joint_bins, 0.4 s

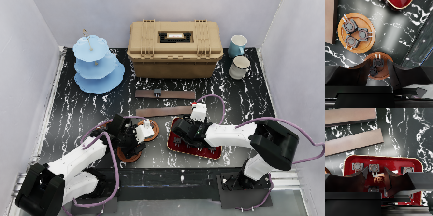R joints 58 91 40 -17 46 59, 243 -112 26, 75 -17 -64, -21 -98 1, 51. L joints -32 63 27 -26 21 34, 163 149 32, 19 -54 -82, -94 -33 0, 54. Camera -164 50 946, 49 -3 -87, -5 -100 0

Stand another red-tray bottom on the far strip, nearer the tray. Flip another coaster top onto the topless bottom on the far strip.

128 128 128 128 128 128 145 128 128 128 129 128 128 154
